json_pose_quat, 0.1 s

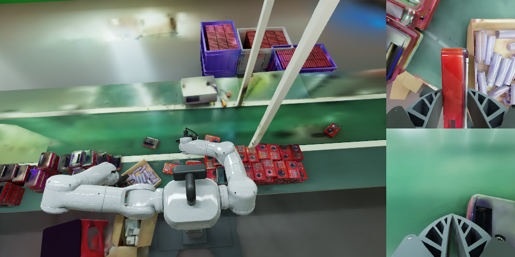R 554 22 14, 64 1 -77, 0 -100 -1, 0. L 180 429 123, 0 0 -100, 62 -79 0, 33. Camera -190 -9 1378, 52 -2 -85, -6 -100 -2
{"right": {"position": [0.554, 0.022, 0.014], "rotation": [0.003, -0.941, -0.001, -0.339], "gripper": 0.000}, "left": {"position": [0.180, 0.429, 0.123], "rotation": [0.000, 0.945, 0.327, -0.001], "gripper": 0.033}}

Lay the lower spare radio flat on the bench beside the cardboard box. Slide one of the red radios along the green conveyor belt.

{"right": {"position": [0.556, -0.004, 0.016], "rotation": [0.000, -0.940, -0.002, -0.341]}, "left": {"position": [0.181, 0.429, 0.128], "rotation": [0.000, 0.945, 0.326, 0.000], "gripper": 0.020}}
